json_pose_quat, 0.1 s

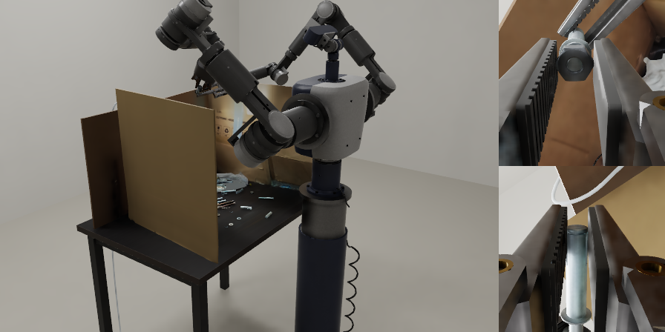R 596 -18 476, 52 82 -23, -56 12 -82, 10. L 551 26 514, 68 -50 -53, -73 -47 -49, 17. Camera -712 1445 870, 55 -76 -34, -81 -59 0
{"right": {"position": [0.596, -0.018, 0.476], "rotation": [0.620, -0.664, 0.418, 0.001], "gripper": 0.010}, "left": {"position": [0.551, 0.026, 0.514], "rotation": [0.003, 0.708, -0.515, 0.484], "gripper": 0.017}}

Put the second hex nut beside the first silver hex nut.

{"right": {"position": [0.597, -0.018, 0.475], "rotation": [0.619, -0.664, 0.420, 0.002], "gripper": 0.000}, "left": {"rotation": [0.048, 0.754, -0.447, 0.480], "gripper": 0.012}}
